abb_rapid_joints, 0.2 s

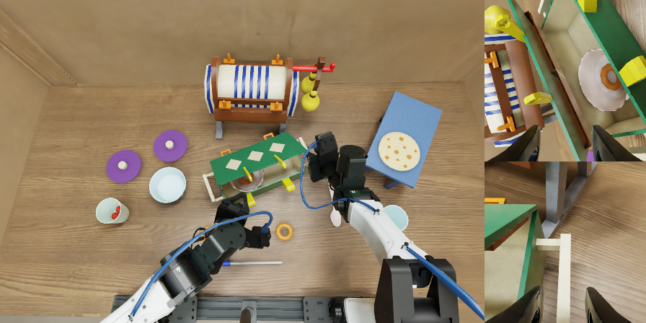R joints 1 97 48 9 -16 -14, 440 -191 111, 73 29 -62, 38 -93 1, 28. L joints -49 66 46 -17 -22 74, 271 21 211, 75 -32 -58, -53 23 -81, 35. Camera 148 -5 869, 33 3 -94, 0 -100 -3
T_ROB_R: MoveAbsJ [0.7,96.9,48.0,8.8,-16.3,-13.9], vmax, fine, tool0;
T_ROB_R: g_MoveTo 28.2;
T_ROB_L: MoveAbsJ [-49.4,65.9,46.2,-17.4,-21.6,74.3], vmax, fine, tool0;
T_ROB_L: g_MoveTo 35.0;

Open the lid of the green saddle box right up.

T_ROB_R: MoveAbsJ [1.1,99.9,48.1,10.1,-16.0,-13.6], vmax, fine, tool0;
T_ROB_R: g_MoveTo 26.9;
T_ROB_L: g_MoveTo 34.4;
